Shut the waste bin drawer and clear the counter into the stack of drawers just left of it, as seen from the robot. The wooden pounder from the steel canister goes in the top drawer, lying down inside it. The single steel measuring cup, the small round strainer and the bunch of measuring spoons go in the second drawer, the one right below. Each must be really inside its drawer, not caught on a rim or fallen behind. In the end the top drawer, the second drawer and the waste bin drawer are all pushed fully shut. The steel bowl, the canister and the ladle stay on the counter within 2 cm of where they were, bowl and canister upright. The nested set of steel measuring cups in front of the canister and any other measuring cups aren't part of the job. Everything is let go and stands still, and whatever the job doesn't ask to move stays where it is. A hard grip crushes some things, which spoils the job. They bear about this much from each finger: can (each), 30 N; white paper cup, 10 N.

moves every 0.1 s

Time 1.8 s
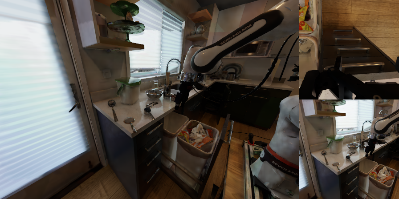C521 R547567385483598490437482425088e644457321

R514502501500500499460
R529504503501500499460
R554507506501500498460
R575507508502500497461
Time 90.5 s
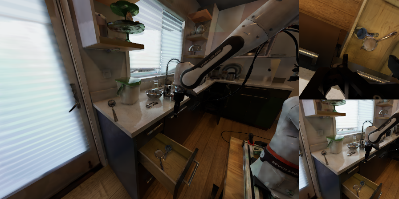C521 R548584401498600500469499405069e627459334

R473471549501458498500
R465477559501459498500
R458484567501459497500
R450491576500460497500
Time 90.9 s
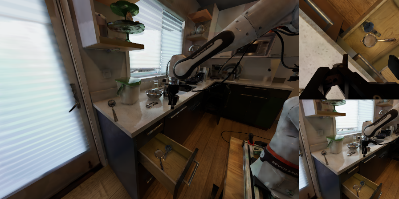C521 R539575412497600500510501400069e622461339

R443496583500460497500
R438499589500460496500
R435501591500460496500
R436503589501461497500
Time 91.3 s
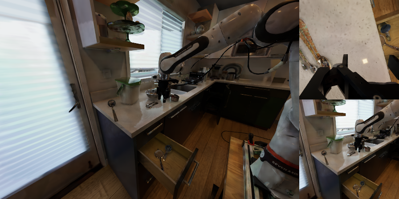C521 R526571429498600500544501410069e611469351

R438504587501463497500
R449505575500470498500
R458505565500476498500
R473504550501486499500
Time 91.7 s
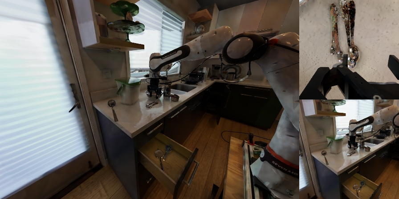C521 R509570447500600499572500431069e597486366

R485505537501492499500
R494506527501497499500
R499505521
R501505518
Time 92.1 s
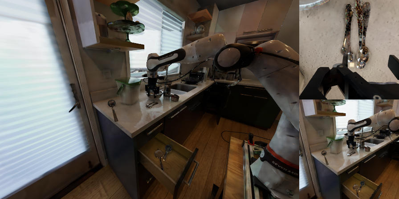C521 R506570451500600499575500434069e594494370

R503505516
R502504515
R500501512
R498497507
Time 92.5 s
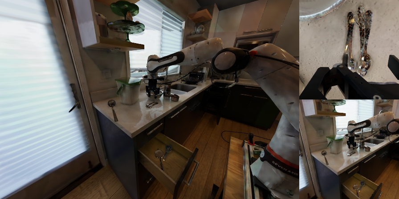C521 R507573455501600499575499434069e593497372

R497495503
R497495499
R498497498
R500499498
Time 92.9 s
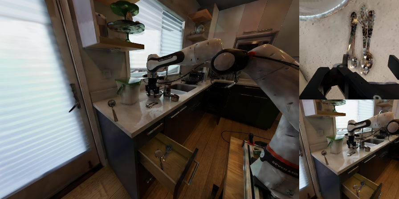C521 R506571455500600500575500434069e593498372

R501501498
R501501498
R501501498
R501501499
R502501499
R502501499
R502501499
R502501500
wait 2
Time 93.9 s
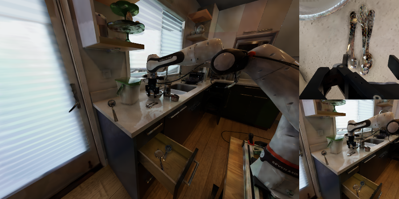C521 R506572455501600500576499434069e593498372

hold
hold
hold
hold
R501511503500500500515
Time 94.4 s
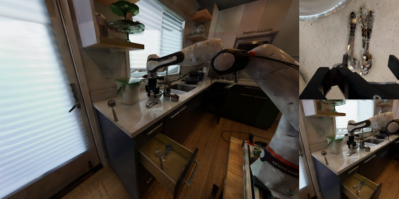C521 R507572455501600500575499434069e593498372

R502524507500500500515
R501536508500500501512
R499545509
R497545508
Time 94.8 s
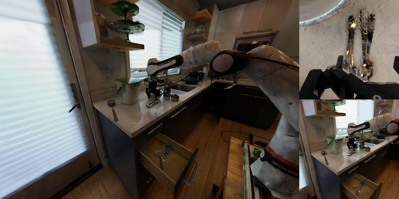C521 R508581456502600499575498434083e592499373

R496542507
R496534506
R496528506
R496518506
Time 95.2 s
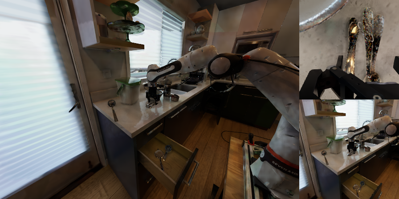C521 R508591456502600499575498434083e592501374

R496510506
R495505506
R495503506
R495503506
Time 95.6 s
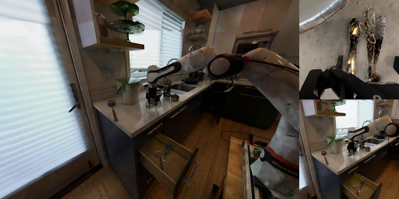C521 R508592456502600500575498434083e592502374

R496503505
R497503503
R497503501
R496501500
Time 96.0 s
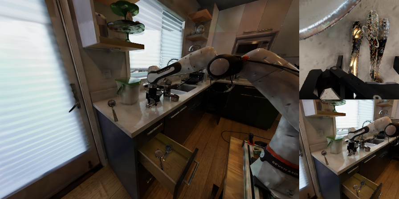C521 R508593457501600500575500434083e592502375

R497500499
R497499500
R498499501
hold
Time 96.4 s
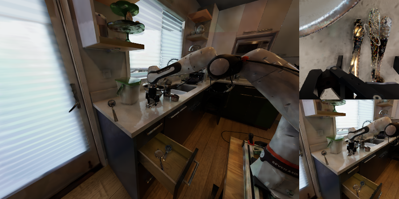C521 R507593457500600500576500434083e592503375

hold
hold
hold
hold
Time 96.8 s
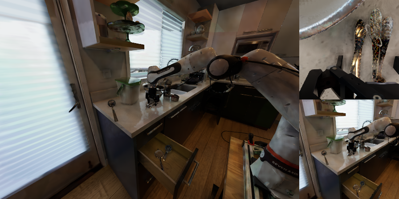C521 R507593458500600500575500434083e592503375

hold
R501499498
R501499498
R501499498500500499460
R501499498500500499460
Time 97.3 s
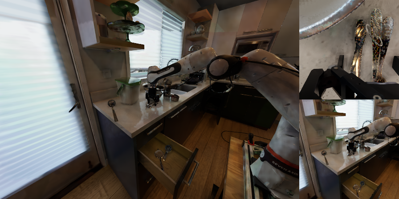C521 R507593458500600500575500434076e592503375

R501499498500500499460
R502500498500500499460
R503502497500500499460
R503504497500500499460
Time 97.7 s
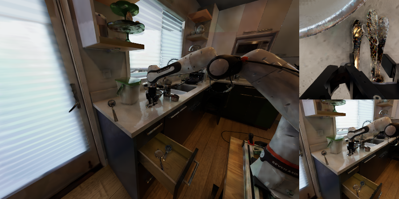C521 R507591458500600500575501434051e592503375

R504493496500500499460
R506481494500500499460
R507472493
R508463492
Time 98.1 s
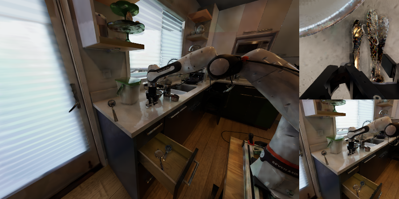C521 R507589458500600500576500434051e592502375

R508467493
R507475493
R506485494
R506491494
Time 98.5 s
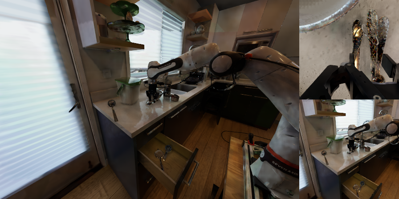C521 R507584457500600500576500434051e593500374

R505493494
R505492495
R504491496
R504492496
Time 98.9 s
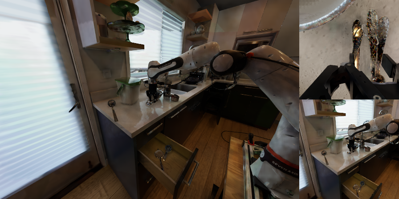C521 R508583456500600500576500435051e593498373

R503495497
R502498499
hold
R500502501
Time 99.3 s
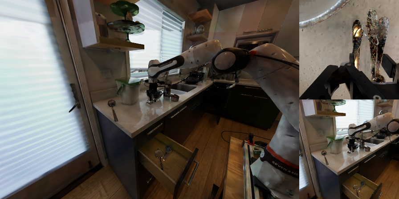C521 R509582455500600500576500435051e594497373

R499502502
R499502502
R499501502
R499501503
R499501503
R499501502
R498501502
R498501502
R498501502
R498501502
R498501502
R498501502
R498501502
R498500502
R497500502
R498500501
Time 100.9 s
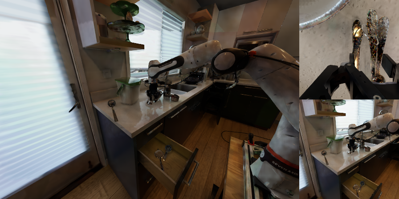C521 R509582456501600500576500435050e594497373

R498500501
hold
R504490493
R509480486
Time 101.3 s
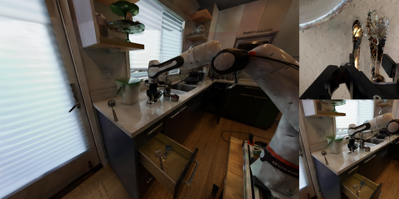C521 R509582456500600500576500435050e594496372

R517478467500502500490
R526480448499504500490
R535487425499506500490
R542493407499506500490
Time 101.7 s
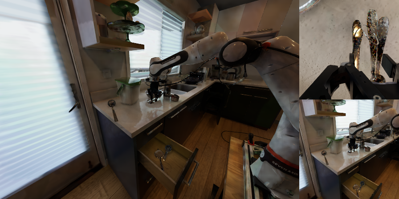C521 R511577447500600500573501432050e598487366

R549498396499507499490
R554500390500507499490
R558502390500508500490
R559503392501508500490
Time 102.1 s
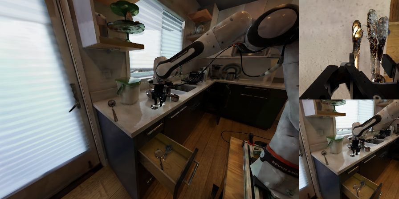C521 R520578421501600499568499427050e608471352

R558510399501507501490
R555516406501507501490
R550529417501507501490
R546538426502506501490
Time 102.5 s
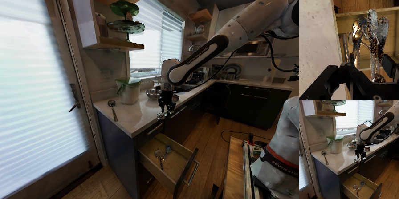C521 R531584396501600499563499422050e618462339

R541552438502506501490
R537561446502505501490
R532572455501505501490
R528580462501504500490
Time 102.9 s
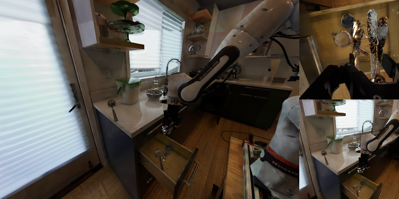C521 R539601382500600499558500419050e617462338

R524588468501503500490
R521593471501503499490
R518592474
R515590478501502500490
